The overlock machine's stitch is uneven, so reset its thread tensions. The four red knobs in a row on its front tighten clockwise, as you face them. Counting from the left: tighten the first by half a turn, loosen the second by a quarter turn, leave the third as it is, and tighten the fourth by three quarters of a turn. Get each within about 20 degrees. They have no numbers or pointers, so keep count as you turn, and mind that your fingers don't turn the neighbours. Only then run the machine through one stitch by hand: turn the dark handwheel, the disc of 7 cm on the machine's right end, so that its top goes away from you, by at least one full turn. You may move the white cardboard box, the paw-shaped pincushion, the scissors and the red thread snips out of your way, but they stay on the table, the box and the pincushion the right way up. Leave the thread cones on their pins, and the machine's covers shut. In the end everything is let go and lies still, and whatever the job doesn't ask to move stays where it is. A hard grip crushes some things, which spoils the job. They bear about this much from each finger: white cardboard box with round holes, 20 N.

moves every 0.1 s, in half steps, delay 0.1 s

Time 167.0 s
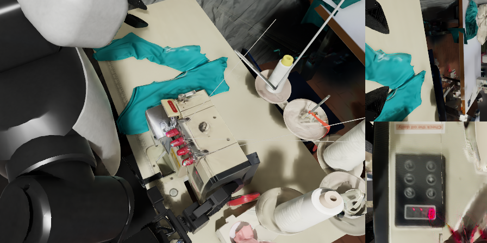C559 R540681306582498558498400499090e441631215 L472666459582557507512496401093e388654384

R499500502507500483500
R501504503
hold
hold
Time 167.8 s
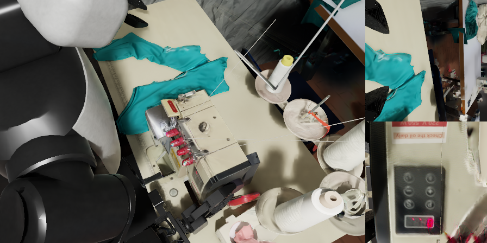C559 R540681306581490557490401496073e441634218 L472666459582557507512496401093e388654384

R499502502500500500491
R499502502500500500491
R499502502500500500491
R499498502498500506490
R497494503494500513490
R497494503491500520490
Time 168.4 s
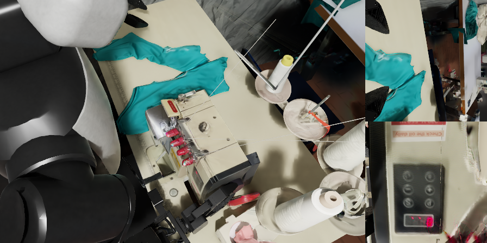C559 R540681306582495557495400498073e440633217 L472666459582557507512496401093e388654384

R498492504490500524490
R498492504487498529490
R498492504488498534490
R500492504488498534490
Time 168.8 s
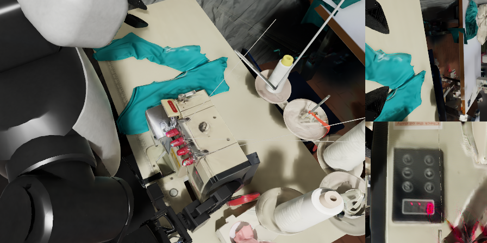C559 R540682306581519556518402509073e440627212 L472666459582557507512496401093e388654384

R500492504488498534490
R500492504486500533490
R502492505486500533490
R502492505488498534490
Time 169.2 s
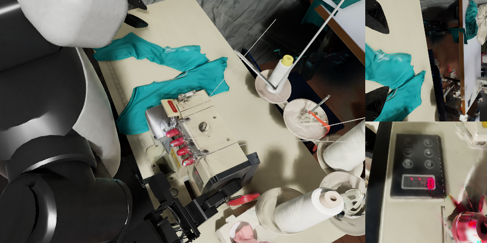C559 R540684306572547552543412520073e443625209 L472666459582557507512496401093e388654384

R502492505488498534490
R504494506486500533490
R504494506486500533490
R504494506488500532490
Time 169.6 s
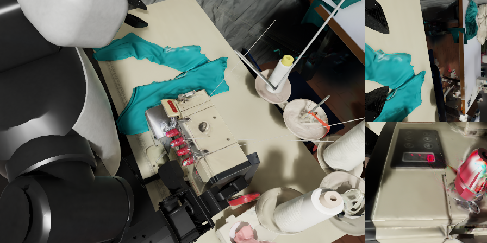C559 R539684306558567546562427528073e450628209 L472666459582557507512496401093e388654384

R506494507488500532490
R504496506488500534490
R504496506486500533490
R504498506488500528490
